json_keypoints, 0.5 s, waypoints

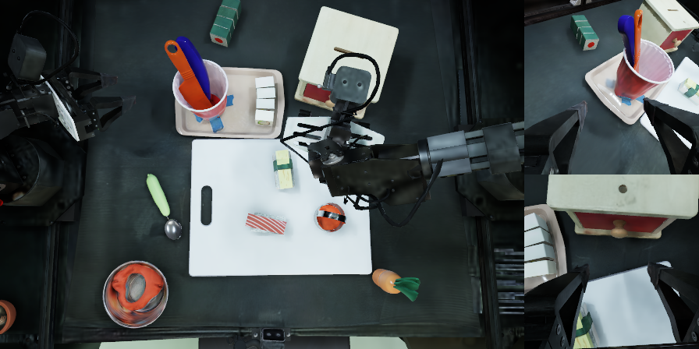R 79 -106 102, 57 -13 -81, -22 -97 0, 60. L 131 259 135, 47 -76 -44, -69 -63 35, 60. Camera -99 17 713, 14 0 -99, -1 -100 0
{"right": {"points": [10.4, -90.2, 199.8, 87.8, -66.4, 102.6, 69.9, -144.7, 102.3]}, "left": {"points": [74.4, 350.1, 188.1, 103.0, 233.2, 149.0, 158.6, 283.9, 120.6]}}

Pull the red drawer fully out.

{"right": {"points": [11.9, -75.8, 200.6, 97.4, -61.4, 108.5, 72.5, -137.8, 108.4]}, "left": {"points": [74.5, 350.1, 188.1, 103.1, 233.1, 149.1, 158.7, 283.9, 120.7]}}
